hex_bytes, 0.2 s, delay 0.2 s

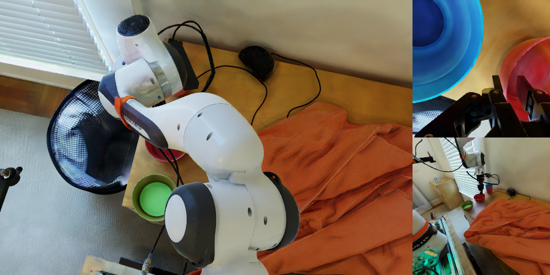R -112 1284 353, 11 95 -30, 31 -32 -90, 24. Camera 1338, 0 97 23, 100 0 0

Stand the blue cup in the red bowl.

8517CE6B68AA881952BB4
